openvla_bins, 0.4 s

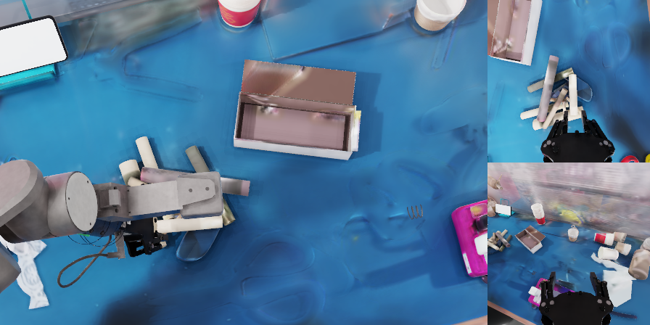R 447 -12 735, -45 -54 71, 84 -52 13, 70. L -114 84 916, 32 19 93, 12 96 -24, 26. Camera 973, 0 -24 -97

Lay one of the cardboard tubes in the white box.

128 128 128 128 128 128 255 130 129 132 128 128 128 92
